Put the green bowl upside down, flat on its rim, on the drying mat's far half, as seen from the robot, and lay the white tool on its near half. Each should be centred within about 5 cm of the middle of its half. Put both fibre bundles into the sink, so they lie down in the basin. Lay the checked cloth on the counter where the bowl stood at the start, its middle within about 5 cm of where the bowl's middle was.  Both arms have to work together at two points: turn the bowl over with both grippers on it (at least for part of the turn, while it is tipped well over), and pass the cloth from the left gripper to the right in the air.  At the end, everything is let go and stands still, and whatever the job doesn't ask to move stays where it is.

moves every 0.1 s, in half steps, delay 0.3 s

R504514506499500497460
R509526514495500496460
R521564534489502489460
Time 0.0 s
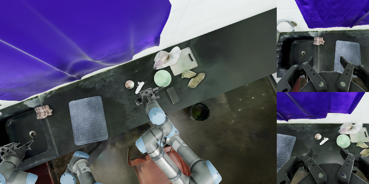C584 R512761275483588545593499536088 L323761199483588544594501535087

R529590548484504485469
R539620560480504479484
R543628566478504479495
R548636570476502478500
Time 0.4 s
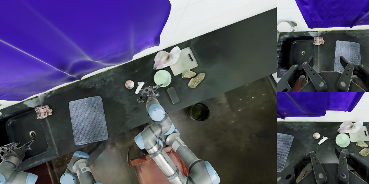C584 R515769279487590541593497536053 L323761199483588544594501535087

R547636572478504479500
R547636572478504479500
R546638569477504476500
R547638567476504478500
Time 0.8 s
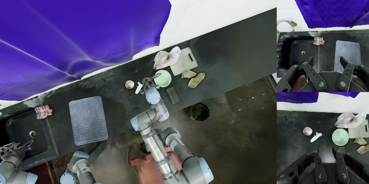C584 R523792291501596529593489535042 L323761199483588544594501535087

R545636567478504479500
R540628552486502486500
R534622539491500490500
R523590518495500496500
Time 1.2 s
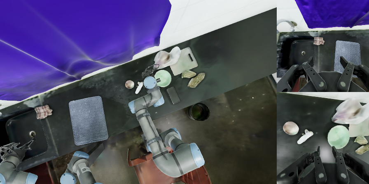C584 R531817304515598514592481535042 L323761199483588544594501535087

R515564510
R507526503
R504512501
hold
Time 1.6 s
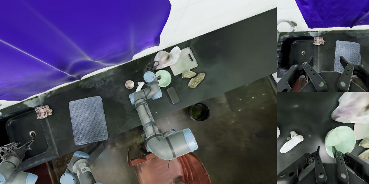C584 R537837310521597508591478535042 L323761199483588544594501535087

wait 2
R502512501
R506522502
R509538504
R512546502
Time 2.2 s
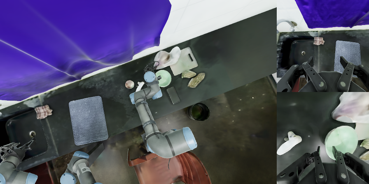C584 R537840310521597508591478535042 L323761199483588544594501535087

R510544502
R508534501
R506518502500500500460
R504510501500500500460
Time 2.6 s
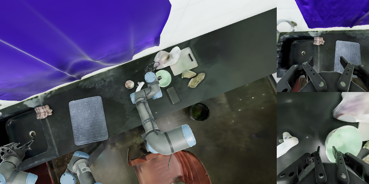C584 R539846311521597508591478535042 L323761199483588544594501535087

R502502501500500500460
R500502500500500500473
R500500500500500500488
hold
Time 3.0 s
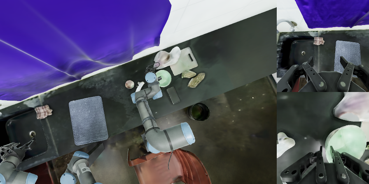C584 R540849311521597508591478535020 L323761199483588544594501535087

hold
R498486499
R494472498
R484434496
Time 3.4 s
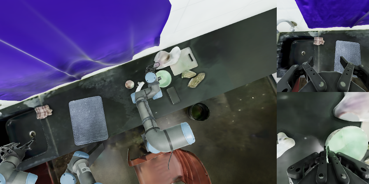C584 R540849311521598508591478535004 L323761199483588544594501535087

R477408493499502502497
R450392485496512509497
R427398478492522516497
R390418468487536527497 L509502504498498499460
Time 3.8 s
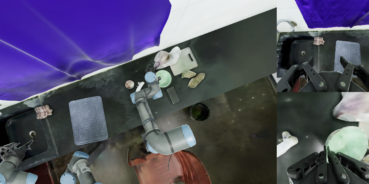C584 R538843310521598508591478535004 L323761199483588544594501535087

R371436463483544534497 L518506509499496497460
R356452457480550540497 L541514520495492496460
R354454456479550539497 L559522529494488493465
R354456456479550539497 L587530540491484490481
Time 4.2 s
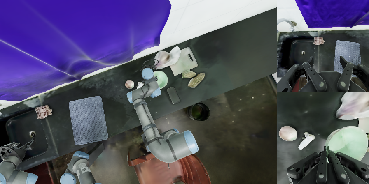C584 R524826306509600499597491521004 L324762200483589543594501535076

R354454456479550539497 L600534547492480488489
R354454456480550540497 L613538552490478487500
R354456456480550540497 L612538554490476487500
R356456457479550539497 L613538552490478487500
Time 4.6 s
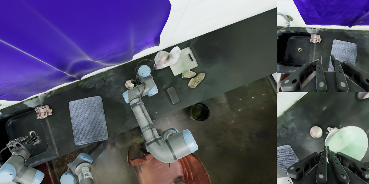C584 R497818298482597486598517488004 L336766205484591538590498543033

R356456457479550539497 L612534554490478487500
R356456457479550539497 L612534554490478487500
R356456457479550539497 L612536554490476487500
R356456457479550539497 L613536552489478489500
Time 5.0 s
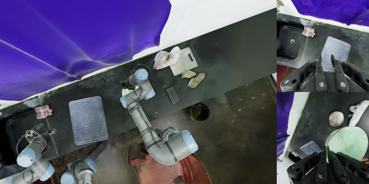C584 R470810290453587485581536454004 L357773215486595530583494556033

R356454455478550541497 L615536553489478489500
R356458455478550541497 L612536554490478487500
R358458458479550539497 L610536553490478487500
R371464463480546535497 L596530546490480487500
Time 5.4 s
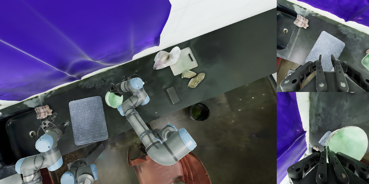C584 R443802283429570494551545427004 L378780225490597521573493568033

R384466466481542531497 L584526539491484490500
R419478475487528523497 L556516526494488493500
R444484483492518514497 L538512517497494497500
R477494493496508505497 L516504508
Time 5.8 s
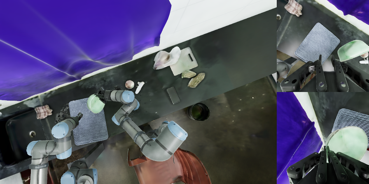C584 R418794276415551510514542410004 L397786234495599514563492578033

R491498496 L507502505
hold
hold
hold
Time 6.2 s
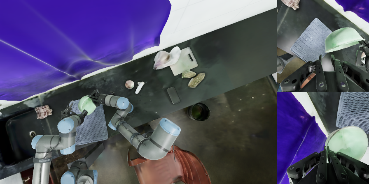C584 R409792273412544518500538407004 L403788237497599511559493580033

L501514503499498497500
L500530504
L499556504496496494500
L496570505494496493500
L497564503495496496500
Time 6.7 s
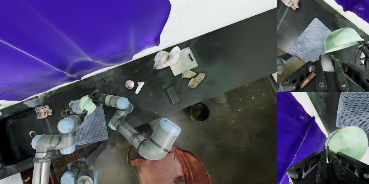C584 R409792273412544518500538407004 L403789237498599511559492581033

L499548504
L500524500500498500466
L498512499500500500466
L499504497500500500468
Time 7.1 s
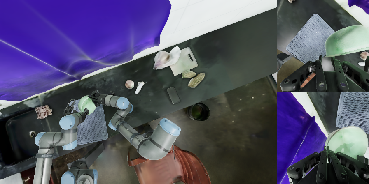C584 R409792273412544518500538407004 L403800238500600509557493582033

L498502499500500500485
L499502497498500499493
L499500497498500499494
L499500497500500500494
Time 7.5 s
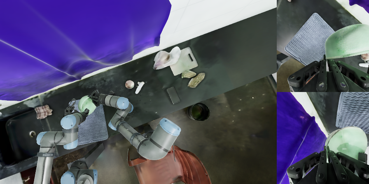C584 R409792273412544518500538407004 L403802238500600509557492582006

hold
hold
R502500501503500508497 L500504500502500507494
R504500500507500516497 L500506500505500515494
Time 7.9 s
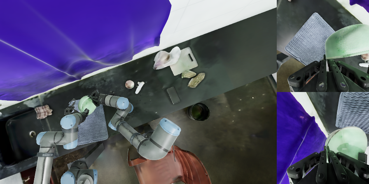C584 R408792273412544517501538407004 L403802238501600509556492582006

R510502497514500531497 L498512499512500530494
R513504494518500541497 L496518499518500541494
R516508493523500552497 L496520500522500554494
R517510494525500557497 L493522502524500559494
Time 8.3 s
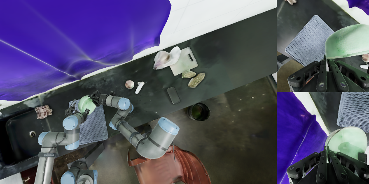C584 R409791273409538519498541409004 L403802239494599512557494582006

R517512494523500556497 L492520503523500556494
R516512493523500552497 L491518501523500552494
R510510497516500536532 L493512502516500536494
R507510498511500526532 L496510500511500526494
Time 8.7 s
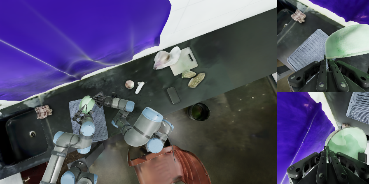C584 R412792271402503522482551415004 L402805239462589526558501582006

R502506501505500510532 L497506501504500512494
R500506500502500505520 L500504500502500505494
R499502502500500500508
hold
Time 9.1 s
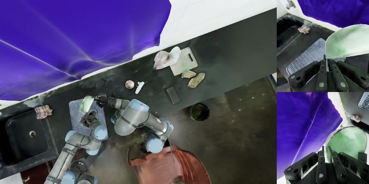C584 R414793270405478521471553421021 L400807239444575534557506582006

hold
hold
R514506497
R528510494
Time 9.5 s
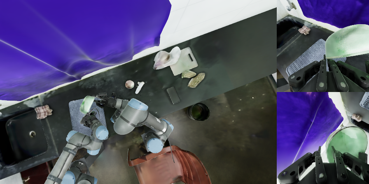C584 R414793270405477521470553421035 L400808239443574534557506582006

R568518485
R595526481501500498500
R600534502505506482519
R582540527508510469519
R563542559512518451519 L487510499502498505494
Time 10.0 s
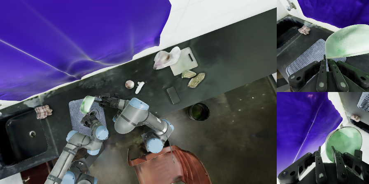C584 R422795269405477521470554421035 L400808239443574534557506582006

R556546571513520443508 L475520497505498510494
R562546579514518435500 L443550491508494524494
R570548580513514434500 L420572486510492536494
R582550577511506432500 L394594481512488547494
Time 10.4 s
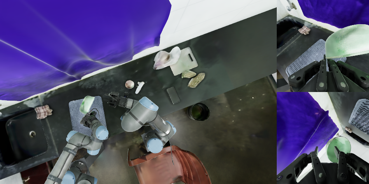C584 R436804275404498527477563426055 L399808239441573535556506582006

R587552570508502430500 L386600479515486551494
R600548562503492431500 L392600480514488546494
R610546555499488431500 L407594481512490541494
R622542545493478435500 L444588489506494524494
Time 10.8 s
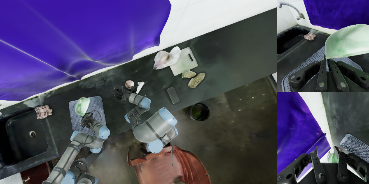C584 R449813289414536536503573432055 L384822237424555536549512586005

R628542534488474437500 L472588494502496511494
R638540519479466445500 L494568500
R643540508473460449500 L498550499
R641540495468456460500 L499530502
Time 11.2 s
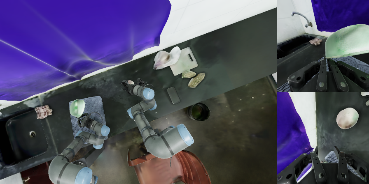C584 R470823299435571527540562433055 L369839234412534534541516590005

R634544485465456467500 L500524500
R592564478470466478500 L499514502499500502514
R552580475478476485500 L502508501499500502507
R512574481490488494500 L501504503500500500507
